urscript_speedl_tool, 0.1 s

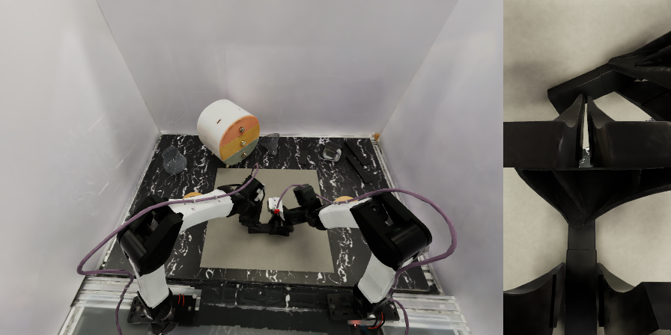R 49 793 341, -88 48 -1, -1 0 100, 34. L 0 779 343, 36 91 21, 92 -30 -27, 0. Camera 817, -2 78 62, 100 3 0

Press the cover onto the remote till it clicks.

speedl(in_tool([0.000, 0.000, 0.000, -0.02, -0.01, 0.01]), a=5) # right
rq_move(203) # right
speedl(in_tool([-0.010, -0.015, 0.040, 0.00, 0.00, 0.00]), a=5) # left
rq_move(255) # left
